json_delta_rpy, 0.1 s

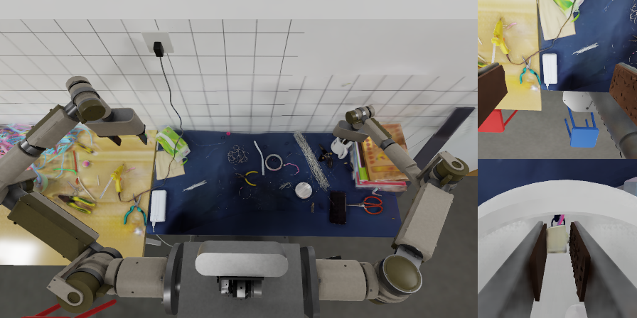R 605 -508 69, 0 0 -100, -25 -97 0, 17. L 420 379 467, 1 -1 -100, 5 -100 1, 84. Camera 42 -3 1260, 37 1 -93, 1 -100 -1

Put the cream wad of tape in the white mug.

{"right": {"position": {"x": 0.1, "y": 0.0, "z": -1.0}, "grip": 0.16}}
